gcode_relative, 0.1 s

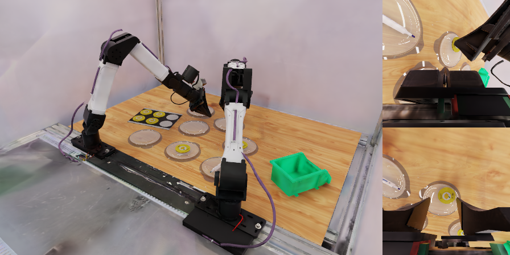R 521 -39 58, 49 11 -86, 19 -98 -2, 75. L 435 44 60, 62 -47 -63, 8 -76 64, 0. Camera -532 -560 621, 71 51 -49, 59 -81 0

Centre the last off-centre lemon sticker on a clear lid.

T1 G91 G1 X0.1 Y0.3 Z0.2 A0.0 B0.0 C0.0 S75.1
